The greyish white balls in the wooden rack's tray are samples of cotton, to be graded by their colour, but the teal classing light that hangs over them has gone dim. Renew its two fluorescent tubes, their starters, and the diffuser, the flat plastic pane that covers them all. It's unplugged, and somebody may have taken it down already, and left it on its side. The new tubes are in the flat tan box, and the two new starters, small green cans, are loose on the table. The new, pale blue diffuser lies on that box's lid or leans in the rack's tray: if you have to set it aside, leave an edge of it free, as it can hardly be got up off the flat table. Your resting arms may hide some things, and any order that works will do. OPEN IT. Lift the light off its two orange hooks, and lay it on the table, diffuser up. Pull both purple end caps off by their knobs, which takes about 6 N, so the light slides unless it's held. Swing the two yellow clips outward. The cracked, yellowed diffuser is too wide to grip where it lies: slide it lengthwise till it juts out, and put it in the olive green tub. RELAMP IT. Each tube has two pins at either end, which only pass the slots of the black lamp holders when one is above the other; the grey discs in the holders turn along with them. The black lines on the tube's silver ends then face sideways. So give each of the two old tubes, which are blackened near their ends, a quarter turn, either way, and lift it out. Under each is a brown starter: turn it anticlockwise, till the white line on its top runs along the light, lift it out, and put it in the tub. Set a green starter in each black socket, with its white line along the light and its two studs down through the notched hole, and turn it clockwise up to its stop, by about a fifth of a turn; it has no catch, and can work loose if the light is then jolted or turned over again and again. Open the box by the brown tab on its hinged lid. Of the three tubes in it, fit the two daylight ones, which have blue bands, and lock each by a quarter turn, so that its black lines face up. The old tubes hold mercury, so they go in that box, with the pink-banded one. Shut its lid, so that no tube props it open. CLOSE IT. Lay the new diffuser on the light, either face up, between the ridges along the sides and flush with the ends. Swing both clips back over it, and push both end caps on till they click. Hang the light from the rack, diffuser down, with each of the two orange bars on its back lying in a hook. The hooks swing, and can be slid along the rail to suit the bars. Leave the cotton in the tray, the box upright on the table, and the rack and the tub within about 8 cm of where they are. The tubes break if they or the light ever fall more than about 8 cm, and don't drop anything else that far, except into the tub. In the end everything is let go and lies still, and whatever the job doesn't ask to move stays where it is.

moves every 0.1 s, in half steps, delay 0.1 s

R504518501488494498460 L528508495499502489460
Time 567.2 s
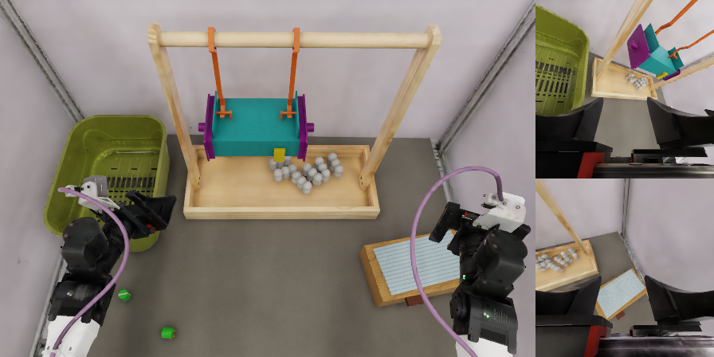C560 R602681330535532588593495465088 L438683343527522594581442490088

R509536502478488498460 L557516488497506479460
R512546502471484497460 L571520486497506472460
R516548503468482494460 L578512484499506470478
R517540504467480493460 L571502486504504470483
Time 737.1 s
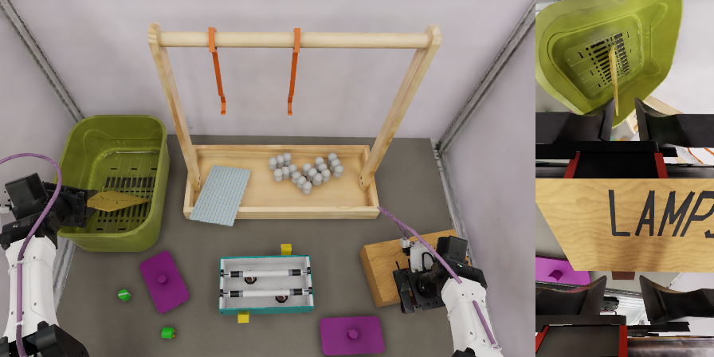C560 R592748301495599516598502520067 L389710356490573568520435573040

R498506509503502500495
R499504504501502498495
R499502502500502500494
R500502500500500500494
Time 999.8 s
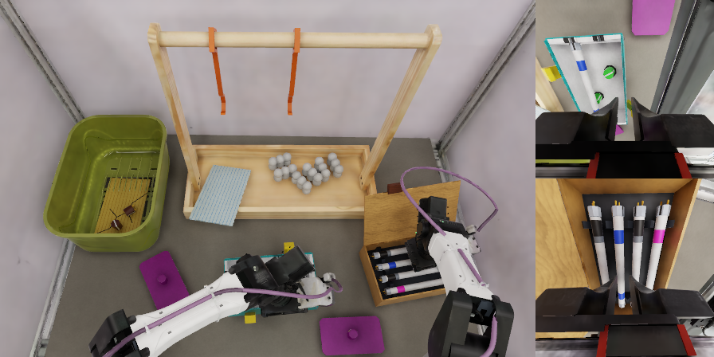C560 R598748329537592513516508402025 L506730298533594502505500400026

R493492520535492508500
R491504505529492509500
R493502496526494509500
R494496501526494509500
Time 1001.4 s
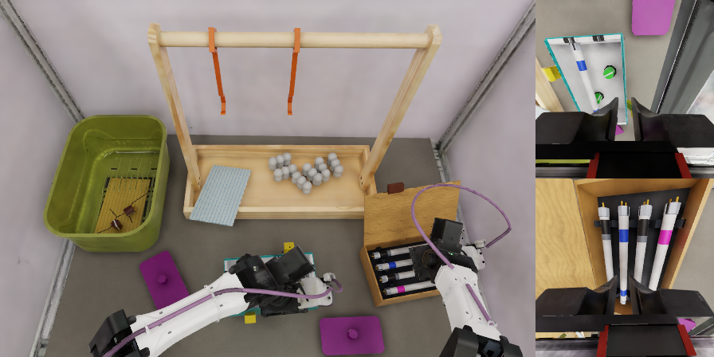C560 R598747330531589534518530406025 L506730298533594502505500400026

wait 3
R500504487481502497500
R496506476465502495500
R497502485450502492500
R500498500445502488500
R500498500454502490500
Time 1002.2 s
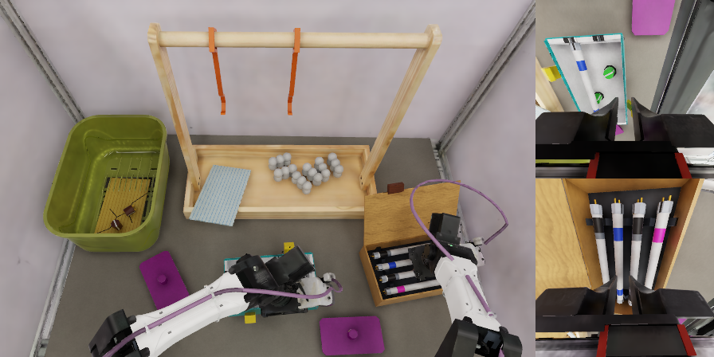C560 R597748329532592523519518403025 L506730298533594502505500400026

R502500491462504489500
R503500484466506490500
R504496495471504489500
R502496507472504490500
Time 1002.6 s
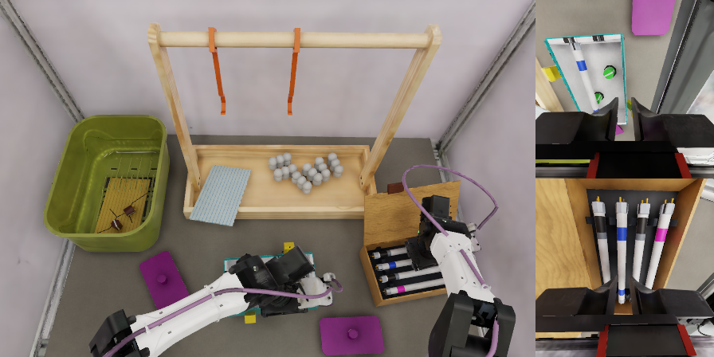C560 R597747331534594508520501402025 L506730298533594502505500400026

R502498504476504491500
R504498498481504492500
R505500491485504493500
R503498490488504493500
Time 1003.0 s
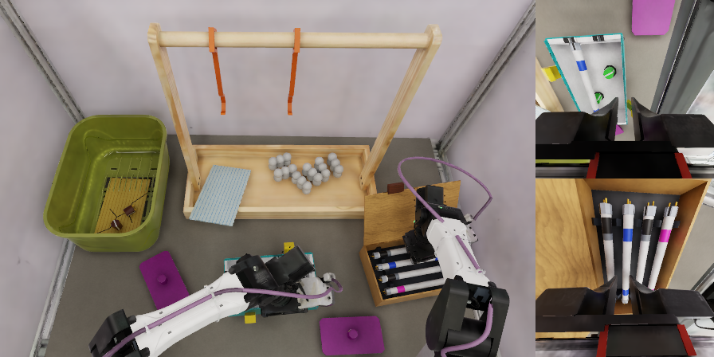C560 R597747332535593502520494402025 L506730298533594502505500400026

R505498494492504494500
R504498498494504492500
R504498498495504493500
R503500500495502493500
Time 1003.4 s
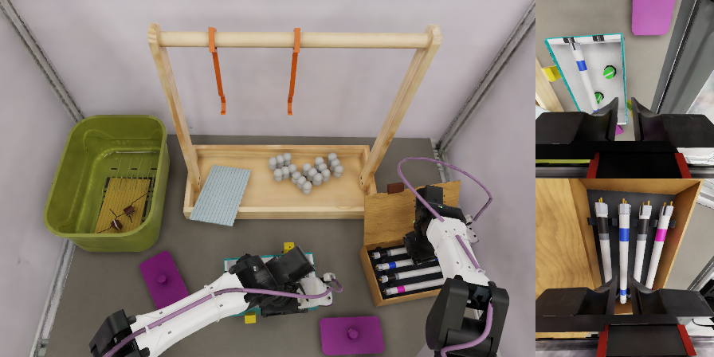C560 R597747332536593500520493402025 L506730298533594502505500400026

R501502498495502496500
hold
hold
hold
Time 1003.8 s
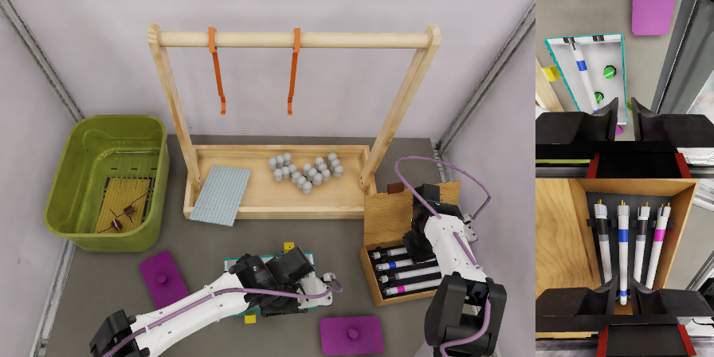C560 R597747332538592498518490402025 L506730298533594502505500400026

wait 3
R503498513519498503500
R505496525535498505500
R506498515550498508500
R501492506559496513500
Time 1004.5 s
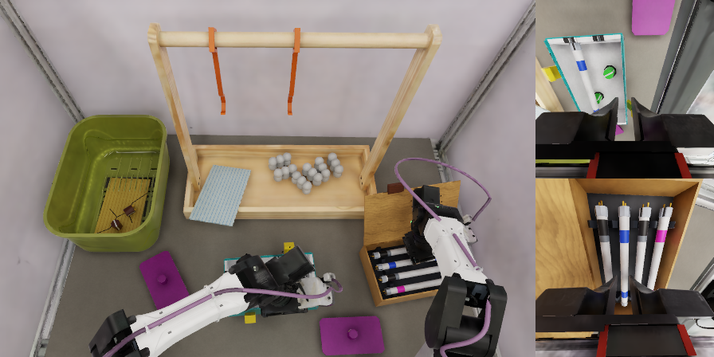C560 R597749332539592504518497402025 L506730298533594502505500400026

R501488508551496511500
R499486517544494510500
R496494523535492508500
R493506505529492509500
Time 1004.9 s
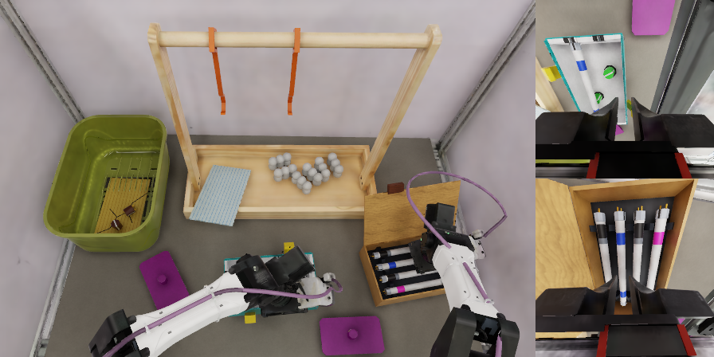C560 R599747331537591520516515402025 L506730298533594502505500400026

R494504495528494510500
R497498497529494509500
R496492507525494508500
R495494512519492505500
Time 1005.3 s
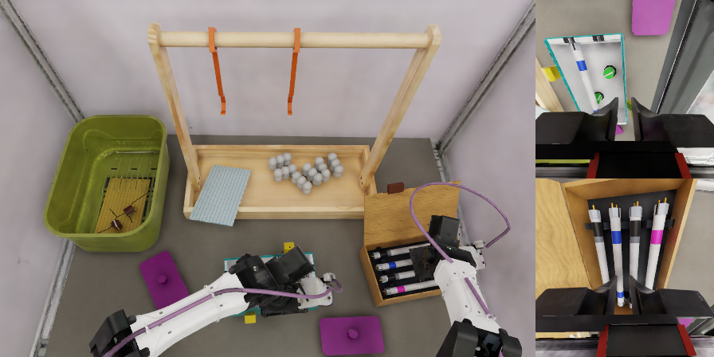C560 R599748328534590527515524404025 L506730298533594502505500400026

R493496515515492504500
R492500509510492503500
R492500504507492504500
R493500502507494504500
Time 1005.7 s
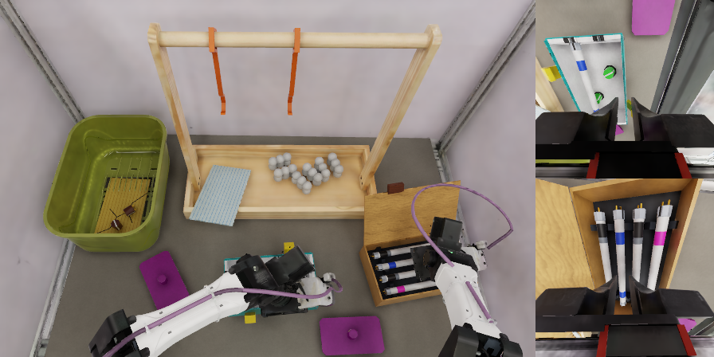C560 R599747329534589531515527405025 L506730298533594502505500400026

R493500502507494504500
R497498503506496502500
R499496504
R500498503
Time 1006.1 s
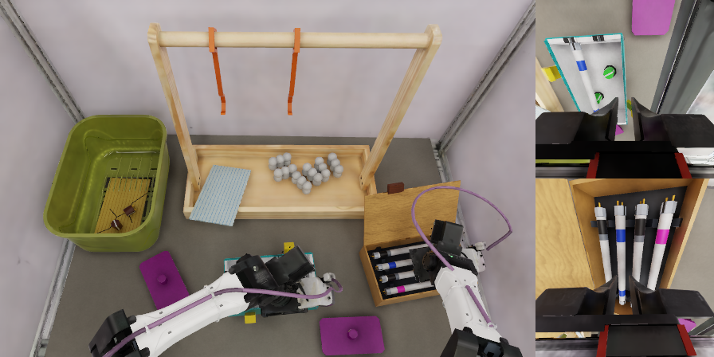C560 R598748329531588534517530406025 L506730298533594502505500400026

hold
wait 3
R500504487483502496500
R498508475465504495500
R499506473450504492500
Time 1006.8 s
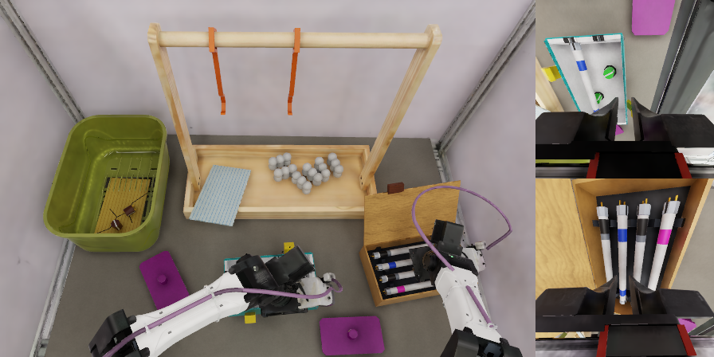C560 R598748329531589534518529406025 L506730298533594502505500400026

R501502477439504489500
R500500500436502486500
R500500518436502483500
R502500510450502485500
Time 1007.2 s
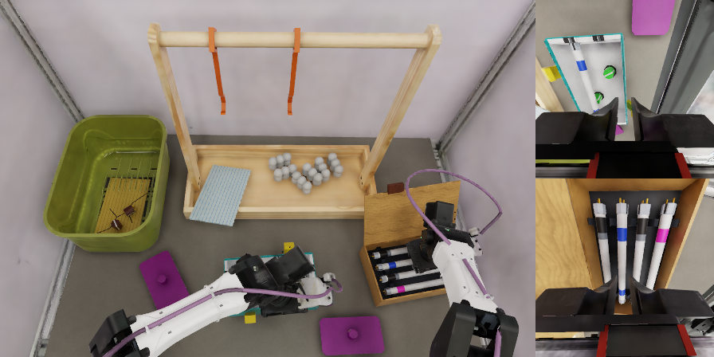C560 R597747331533593514520507402025 L506730298533594502505500400026

R503502490463504488500
R505500463474506491500
R507494467481506492500
R508494484488506493500
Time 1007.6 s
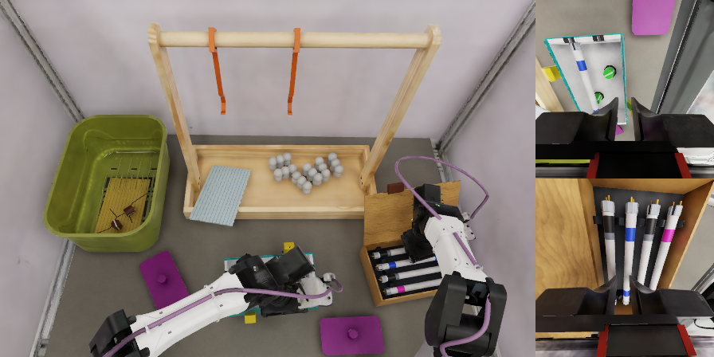C560 R596748333536593501521493403025 L506730298533594502505500400026

R509494492494506492500
R517508498496504492500
R522524502499502494500
R520536498497502497500
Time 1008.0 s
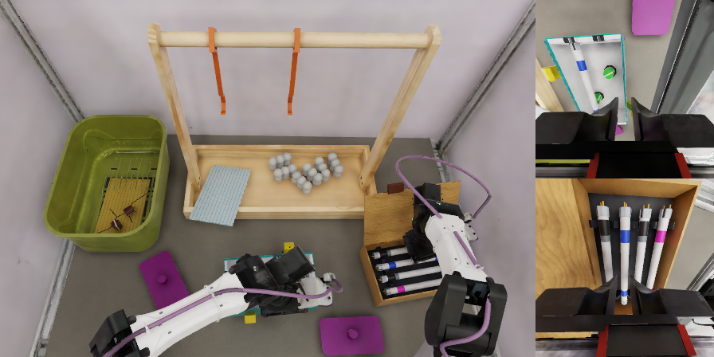C560 R598747332538592498519490402025 L506730298533594502505500400026

R518544491496500499500
R513538487
R509530486
R503522490
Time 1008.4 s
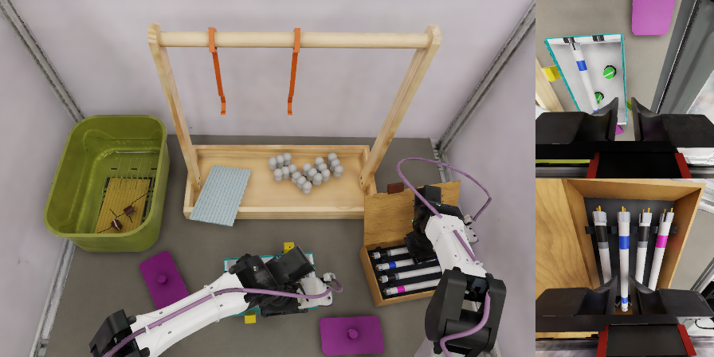C560 R599751332539592497517489402025 L506730298533594502505500400026

R502518494
R502518491
R502518491
R500516490496498502475
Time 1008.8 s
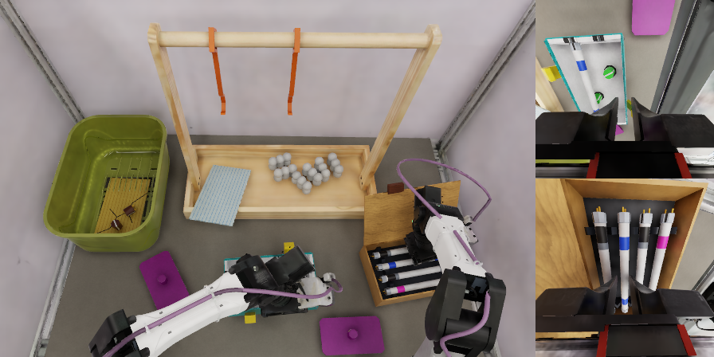C560 R600752332539592497518489402025 L506730298533594502505500400026

R502510494497498500475
R501504498499500502484
R500504497499500502485
R500504497499500502485
R500504497
R492486494
R482470490496500502490
R484444494
R486416501500500500490
